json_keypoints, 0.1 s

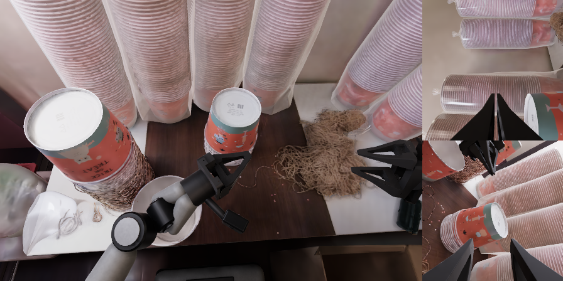R 365 -276 310, 34 91 -23, 52 2 85, 37. L 399 -67 280, 50 -87 7, 3 -6 -100, 2. Camera 223 28 693, 46 -6 -88, -7 -100 4
{"right": {"points": [324.4, -385.8, 337.4, 350.1, -277.0, 285.3, 379.7, -275.6, 334.0]}, "left": {"points": [339.6, 36.8, 272.0, 399.5, -67.7, 268.9, 398.8, -66.4, 291.0]}}

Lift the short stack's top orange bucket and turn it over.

{"right": {"points": [324.4, -385.7, 337.4, 349.6, -276.9, 284.6, 380.1, -275.4, 334.7]}, "left": {"points": [342.2, 38.0, 274.0, 402.3, -66.9, 261.8, 401.0, -65.3, 299.2]}}
